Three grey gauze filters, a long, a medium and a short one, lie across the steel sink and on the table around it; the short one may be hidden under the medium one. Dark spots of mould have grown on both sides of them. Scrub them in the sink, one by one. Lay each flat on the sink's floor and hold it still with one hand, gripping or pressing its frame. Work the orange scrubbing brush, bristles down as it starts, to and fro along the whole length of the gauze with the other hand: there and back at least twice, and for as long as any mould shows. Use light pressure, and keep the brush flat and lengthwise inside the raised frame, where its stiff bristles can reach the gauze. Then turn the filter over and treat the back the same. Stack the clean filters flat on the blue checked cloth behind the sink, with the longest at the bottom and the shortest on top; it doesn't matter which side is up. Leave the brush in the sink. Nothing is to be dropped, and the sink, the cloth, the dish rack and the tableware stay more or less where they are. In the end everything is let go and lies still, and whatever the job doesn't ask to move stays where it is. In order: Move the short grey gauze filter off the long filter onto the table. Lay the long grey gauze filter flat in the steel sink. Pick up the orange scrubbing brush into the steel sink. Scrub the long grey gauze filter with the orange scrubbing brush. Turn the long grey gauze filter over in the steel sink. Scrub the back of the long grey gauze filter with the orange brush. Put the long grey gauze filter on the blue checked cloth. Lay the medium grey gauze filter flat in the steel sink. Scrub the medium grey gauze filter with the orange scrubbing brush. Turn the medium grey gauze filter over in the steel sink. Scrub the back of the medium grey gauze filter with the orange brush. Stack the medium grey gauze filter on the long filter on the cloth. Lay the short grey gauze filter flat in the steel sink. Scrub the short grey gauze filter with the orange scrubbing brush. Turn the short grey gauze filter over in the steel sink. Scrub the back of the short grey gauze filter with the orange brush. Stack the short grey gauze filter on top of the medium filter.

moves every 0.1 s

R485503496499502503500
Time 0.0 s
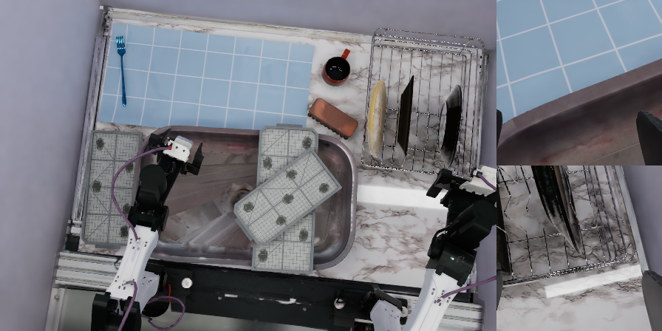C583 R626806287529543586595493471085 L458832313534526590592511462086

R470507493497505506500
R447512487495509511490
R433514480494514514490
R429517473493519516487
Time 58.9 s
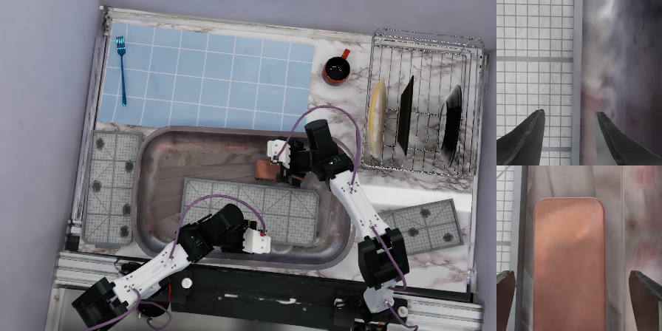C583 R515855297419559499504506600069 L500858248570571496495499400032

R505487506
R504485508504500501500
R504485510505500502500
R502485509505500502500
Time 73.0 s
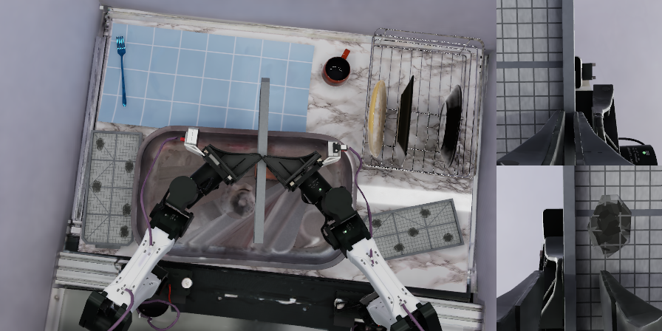C583 R510795295435500576500600500020 L504795295572501570501400501007

R498500497499499501467 L503500496
R497500496499498501493 L503500496
R497499496499498501493 L503500496
R497500496499498501493 L503500496
R498499496 L503500496
R497499496 L503500496
R497500496 L503501496499502500517
R497500496 L503501496499502500517
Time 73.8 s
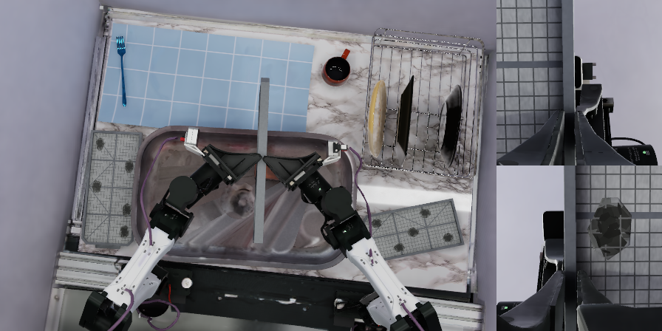C583 R510795296435500576500600500007 L504794295572501570501400500014

R498499496 L503500496499502500516
R498496495 L504503496
R498496495 L504504496
R498496495 L503503496
R498496495 L503503496
R498496496 L489503497
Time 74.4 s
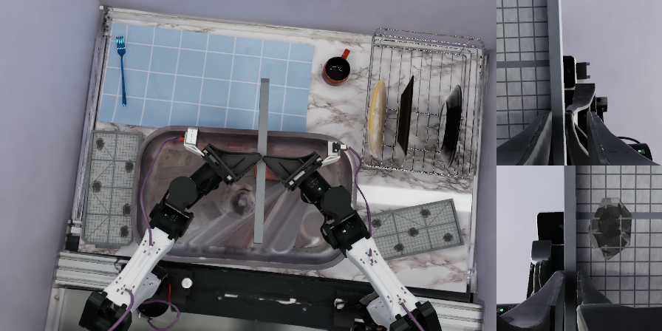C583 R510795296435501576501600500007 L504794295572500570500400500022

R498496496 L474504498
R497498491505493496493 L452507498498504505500
R499500489509489491493 L435511499497503508500
R503504487515485483493 L427521499494503518500
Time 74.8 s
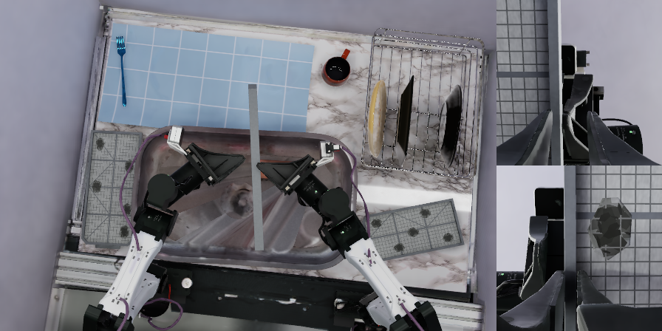C583 R506795291427500568503600504007 L491792294575503566503400501023

R504507484520482477493 L432532493491507528500
R505508483524480473493 L446540487487512535493
R505506481526479472493 L451544483486514539493
R504507480527478471493 L454554480483514541492
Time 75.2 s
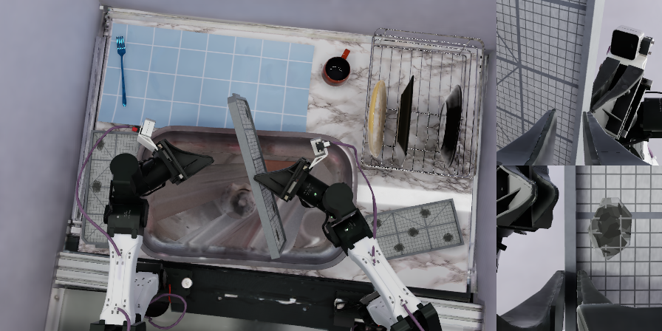C583 R504796284414504551520594527007 L475794293577527558532405503017

R504511479526477471493 L453562477481513542500
R505516479525477470493 L450562473480512543494
R506522480525477469493 L447559470481512544500
R505530479524477468493 L443556469482512546495
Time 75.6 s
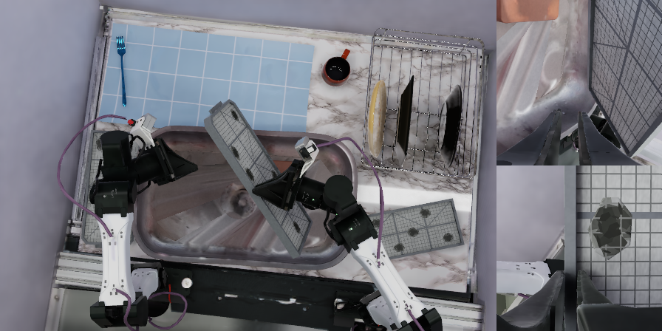C583 R502795277406513531530576557007 L465805289569559543563422507011

R505537478523477467493 L440553469483512547500
R504544474522477467493 L438551469483512547500
R503547470522476467493 L436548470483512548500
R504555468522476467493 L434545471483512548500
